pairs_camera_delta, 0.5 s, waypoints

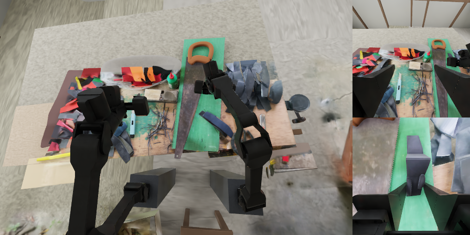R 192 -142 808, 18 -12 98, 98 15 -16, 35. L -176 -73 555, 8 -58 81, 99 -3 -12, 85. Camera 778, -10 -27 -96

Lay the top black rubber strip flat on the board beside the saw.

R: position x=-7 y=+30 z=-7 rotation rx=+0.0 ry=-0.5 rz=-0.6 grip=-3 | L: position x=+0 y=+0 z=+0 rotation rx=+0.0 ry=-0.1 rz=+0.0 grip=+1
